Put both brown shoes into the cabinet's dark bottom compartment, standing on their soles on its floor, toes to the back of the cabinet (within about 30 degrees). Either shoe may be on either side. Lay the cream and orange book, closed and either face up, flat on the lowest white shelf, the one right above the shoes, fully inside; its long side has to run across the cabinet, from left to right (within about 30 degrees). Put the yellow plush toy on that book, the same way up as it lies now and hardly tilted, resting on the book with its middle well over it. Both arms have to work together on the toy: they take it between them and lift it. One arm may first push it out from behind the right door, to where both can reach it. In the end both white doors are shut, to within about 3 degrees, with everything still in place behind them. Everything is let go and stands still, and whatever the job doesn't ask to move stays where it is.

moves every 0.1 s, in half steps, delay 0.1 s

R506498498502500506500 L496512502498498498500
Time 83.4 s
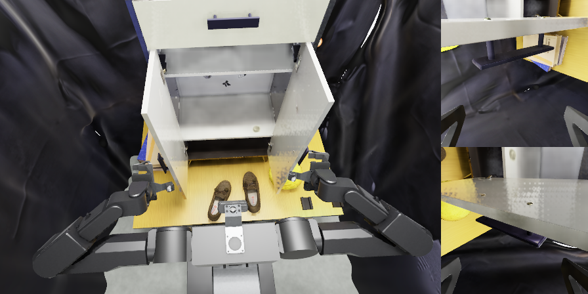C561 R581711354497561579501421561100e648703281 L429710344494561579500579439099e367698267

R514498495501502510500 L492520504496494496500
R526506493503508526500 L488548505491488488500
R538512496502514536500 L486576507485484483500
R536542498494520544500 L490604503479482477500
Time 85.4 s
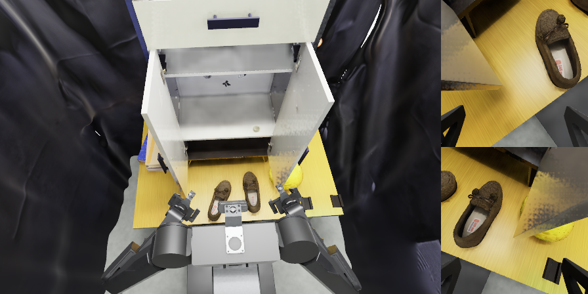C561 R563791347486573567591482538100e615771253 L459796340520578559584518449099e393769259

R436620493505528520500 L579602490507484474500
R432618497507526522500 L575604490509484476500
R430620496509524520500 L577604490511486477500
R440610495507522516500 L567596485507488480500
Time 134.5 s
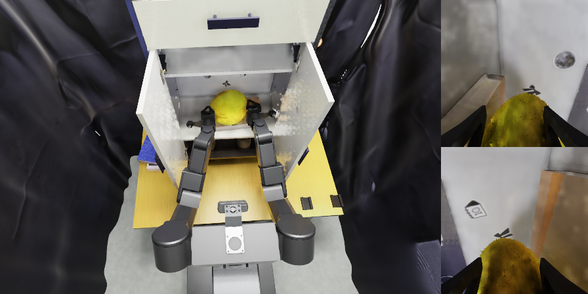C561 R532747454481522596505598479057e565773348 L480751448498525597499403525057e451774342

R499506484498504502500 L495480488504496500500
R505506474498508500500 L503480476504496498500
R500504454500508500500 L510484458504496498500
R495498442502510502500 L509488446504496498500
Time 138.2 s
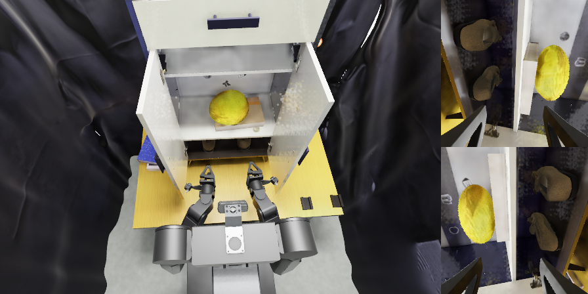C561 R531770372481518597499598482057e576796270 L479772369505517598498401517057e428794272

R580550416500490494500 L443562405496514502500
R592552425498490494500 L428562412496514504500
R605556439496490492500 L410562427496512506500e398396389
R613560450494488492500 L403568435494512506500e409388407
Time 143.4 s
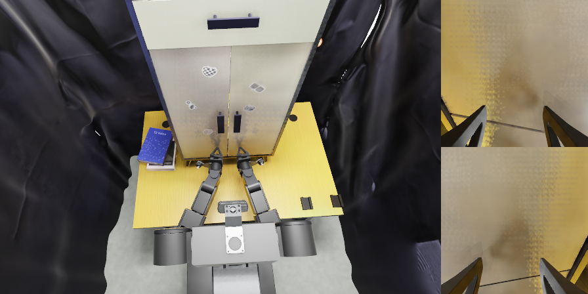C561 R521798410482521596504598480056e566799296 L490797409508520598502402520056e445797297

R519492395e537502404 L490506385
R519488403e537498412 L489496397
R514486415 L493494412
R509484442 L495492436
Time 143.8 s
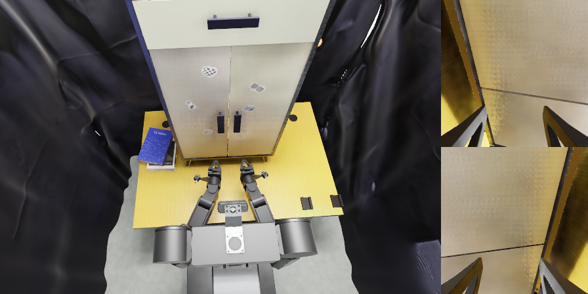C561 R526799392482522596504598479056e571799281 L488799391508521597502402521056e441799282

R504486458 L496496454
R503488480 L497496474
R501490490 L497498484
R500494494 L497502488
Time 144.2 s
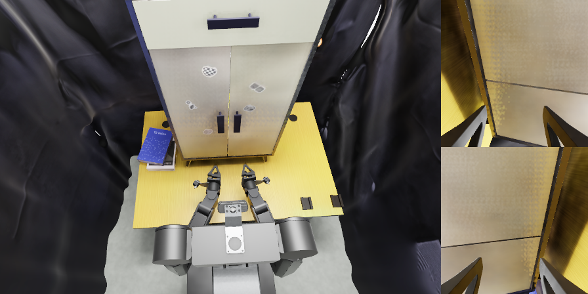C561 R526798388482521596503598479056e573798275 L488798386509521597502402521056e440798277

R500494494 L497502488
R500494494 L499504488
R500494494 L498502492
R500496494
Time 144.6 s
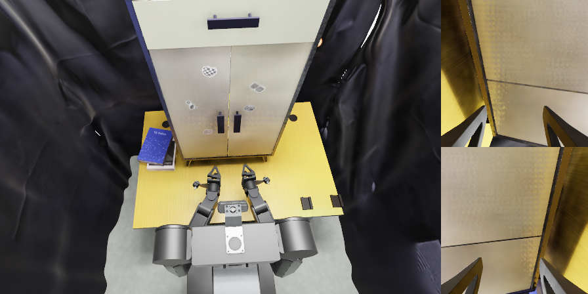C561 R526798388482520596503598480056e573798275 L488798385508521597502402521056e440798276

R500498496
hold
hold
hold
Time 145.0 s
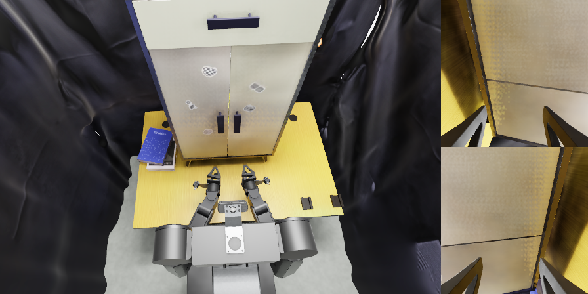C561 R526798387482520596503598480056e573798275 L488798385508521597502402521056e440798276

hold
hold
hold
hold
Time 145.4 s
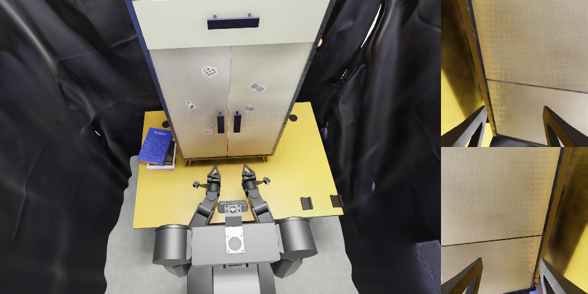C561 R526798387482520596503598480056e573798275 L488798385508521597502402521056e440798276

hold
hold
hold
hold
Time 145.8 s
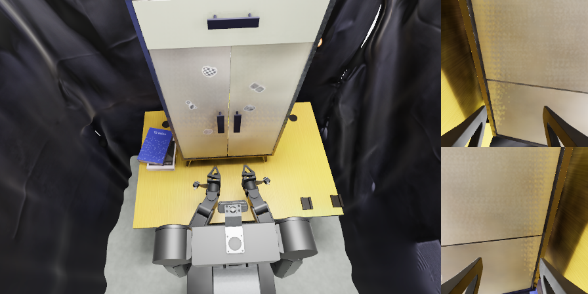C561 R526798387482520596503598480056e573798275 L488798385508521597502402521056e440798276

hold
hold
hold
hold
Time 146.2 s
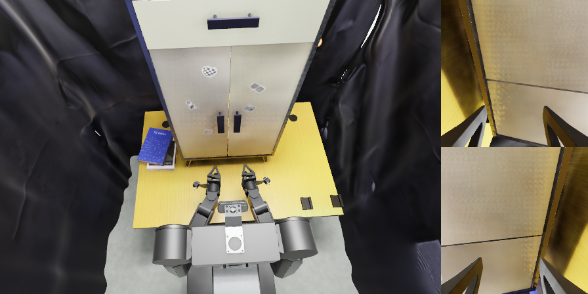C561 R526798387482520596503598480056e573798275 L488798385508521597502402521056e440798276

done
